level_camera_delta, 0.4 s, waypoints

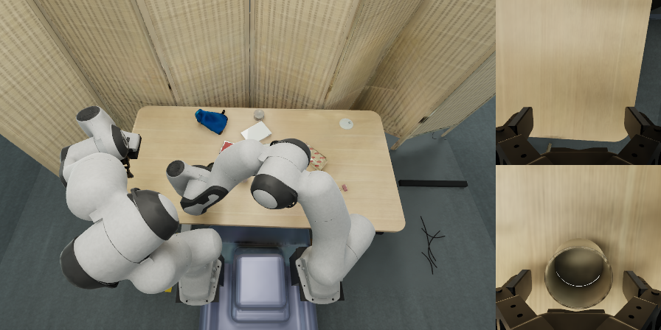R -272 1143 424, 0 100 0, -1 0 -100, 85. L -481 917 486, 0 100 -1, 2 -1 -100, 85. Camera 1173, -1 88 47, 100 1 0

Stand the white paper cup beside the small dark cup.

R510413506499500499500 L509499496503500499500
